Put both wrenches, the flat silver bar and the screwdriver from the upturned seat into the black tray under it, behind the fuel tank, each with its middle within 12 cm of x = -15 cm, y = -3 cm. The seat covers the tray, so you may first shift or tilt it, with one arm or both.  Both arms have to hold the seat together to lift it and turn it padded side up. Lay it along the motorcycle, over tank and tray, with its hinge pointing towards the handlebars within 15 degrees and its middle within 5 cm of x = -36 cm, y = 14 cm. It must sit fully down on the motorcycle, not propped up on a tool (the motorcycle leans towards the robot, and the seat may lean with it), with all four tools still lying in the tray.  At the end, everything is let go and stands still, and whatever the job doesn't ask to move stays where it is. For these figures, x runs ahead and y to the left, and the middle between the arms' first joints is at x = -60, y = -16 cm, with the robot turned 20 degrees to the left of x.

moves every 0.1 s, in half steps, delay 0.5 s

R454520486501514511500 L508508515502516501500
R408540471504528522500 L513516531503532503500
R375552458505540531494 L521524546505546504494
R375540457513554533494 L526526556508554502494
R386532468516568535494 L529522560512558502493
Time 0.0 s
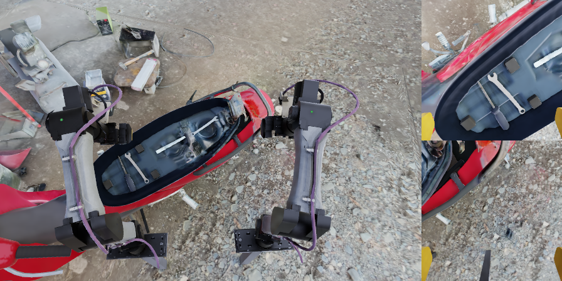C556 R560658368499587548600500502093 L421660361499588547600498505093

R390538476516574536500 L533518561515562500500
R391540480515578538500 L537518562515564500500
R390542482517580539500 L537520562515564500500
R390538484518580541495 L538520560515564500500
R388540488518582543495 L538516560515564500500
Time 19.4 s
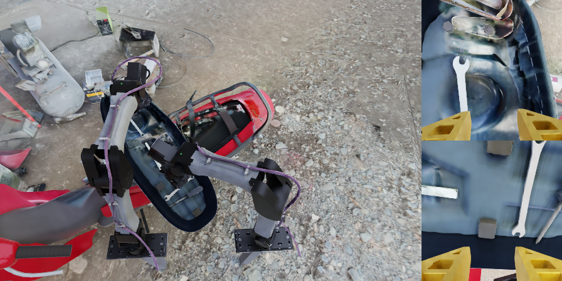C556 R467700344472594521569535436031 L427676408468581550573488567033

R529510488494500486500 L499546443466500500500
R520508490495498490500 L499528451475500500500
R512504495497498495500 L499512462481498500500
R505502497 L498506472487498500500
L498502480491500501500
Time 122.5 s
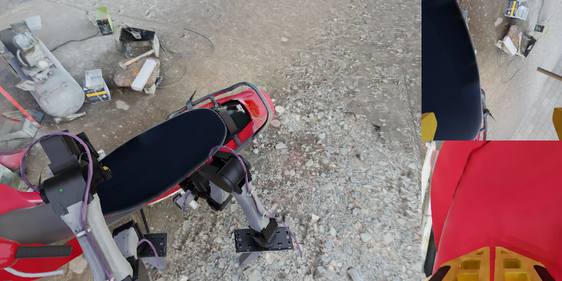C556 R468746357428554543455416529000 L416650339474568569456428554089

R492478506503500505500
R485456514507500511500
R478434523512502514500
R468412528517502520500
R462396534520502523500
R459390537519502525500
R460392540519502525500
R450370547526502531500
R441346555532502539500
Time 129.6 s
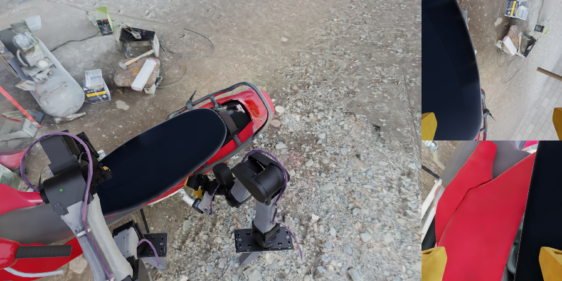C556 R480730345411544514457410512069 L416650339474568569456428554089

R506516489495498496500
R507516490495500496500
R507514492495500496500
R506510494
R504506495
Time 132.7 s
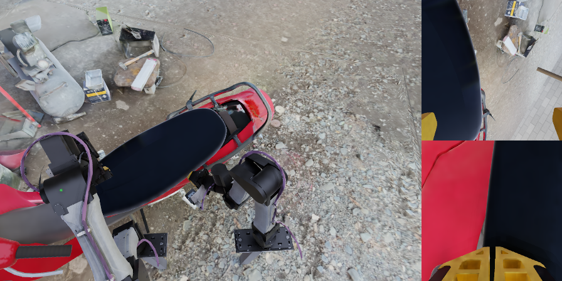C556 R479724355416538538466408517000 L416650339474568569456428554089

R485472533508510507500
R485472533508510507500
R480454536513510512500
R475438540520508517500
R468422542523508522500
R461408544528506525500
R453400542529504528500
R444392539532502531500
R436386537533498534500
R431380533535496536500
R427372532536494539500
R422364528537492541500
R414358525539488544500
R407350523541484544500
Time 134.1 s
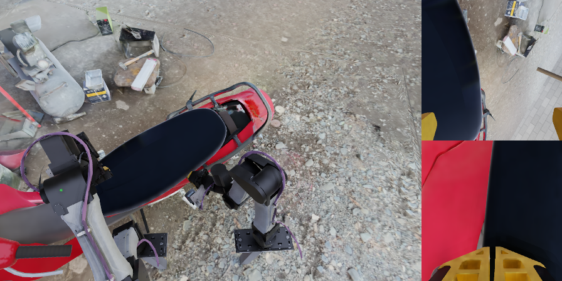C556 R478725355416539539466408518000 L416650339474568569456428554089

R407350521541484544500
R411350522541484544500
R500500500500500500500
R500500500500500500500
R506502502
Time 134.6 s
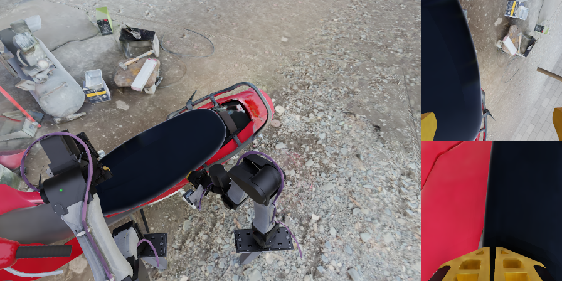C556 R477725355417539540466408519000 L416650339474568569456428554089

hold
R498480506508498507500
R498474508510498509500
R497478503508498507500
R497478503508498507500
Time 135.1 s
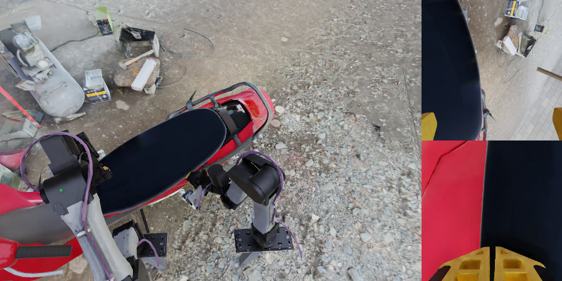C556 R477727354418542539463409521000 L416650339474568569456428554089

R497480503508498507500
R512472495508498507514
R526464489506498506507
R539454483505500497519
R540446481501502490513
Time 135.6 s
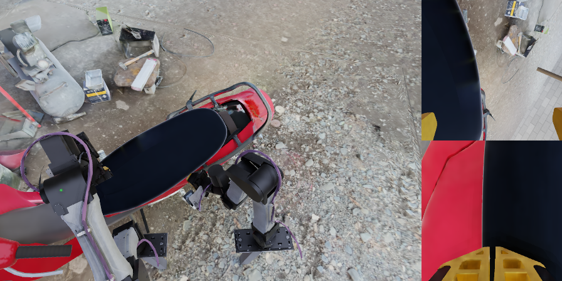C556 R478728354418543538463410522000 L416650339474568569456428554089

R543470471490502478528
R548500469480506469520
R553532466473508460529
R556540469470510455520
R543536482476510463510
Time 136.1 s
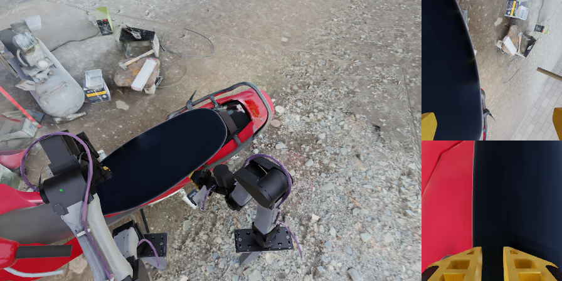C556 R481722354417539541466408518016 L416650339474568569456428554089

R530532491482508471500
R523534495486508477500
R518526497489506482500
R512516502493506487500
R510508503495504490500
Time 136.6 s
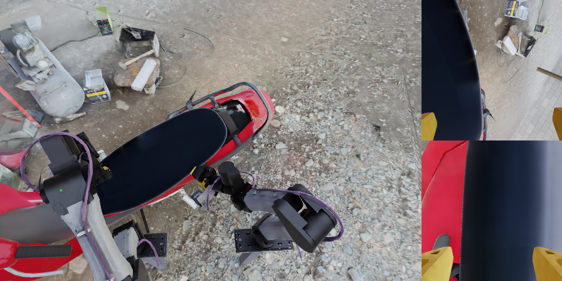C556 R487713350421546540459411520059 L416650339474568569456428554089

R508506502496504492500
R506504500497502495500
R504504499
hold
hold
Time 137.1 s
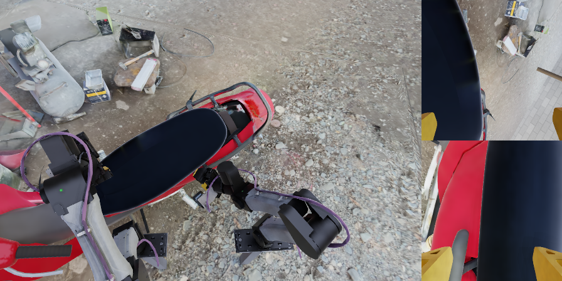C556 R490717349426554539452416526059 L416650339474568569456428554089

hold
R499496502
R499496502
hold
hold
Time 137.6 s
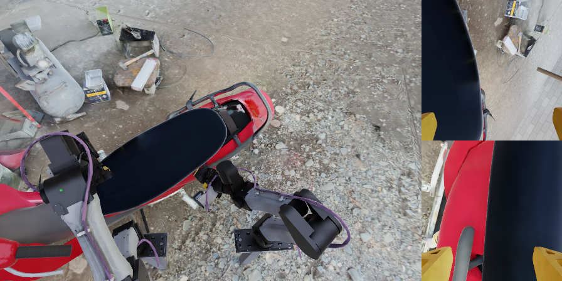C556 R491718349428558539450418528059 L416650339474568569456428554089

hold
hold
hold
hold
hold
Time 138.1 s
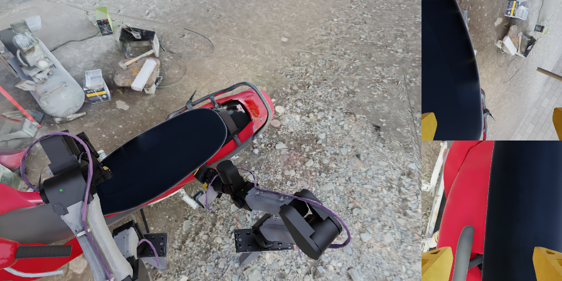C556 R491718349428557539450418528059 L416650339474568569456428554089

hold
hold
hold
hold
hold
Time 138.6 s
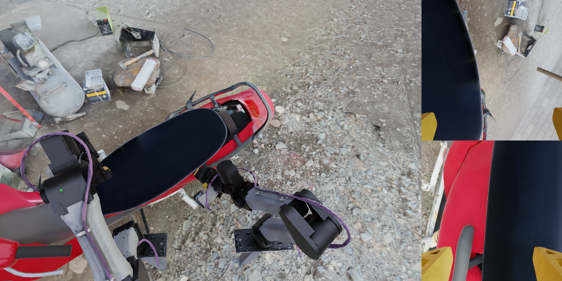C556 R491718349428557540450418528059 L416650339474568569456428554089

hold
hold
hold
hold
hold
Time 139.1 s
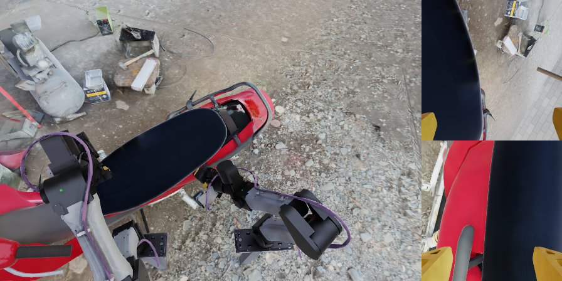C556 R491718349428557540450418528059 L416650339474568569456428554089

done
